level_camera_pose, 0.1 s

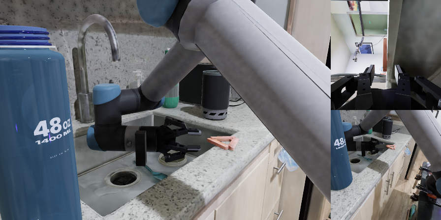R 83 250 608, 100 0 -6, 0 100 0, 38. Camera 410, 0 26 97, 100 0 0
R521562402600500494500600500038

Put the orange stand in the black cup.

R527562402600500494500600500038
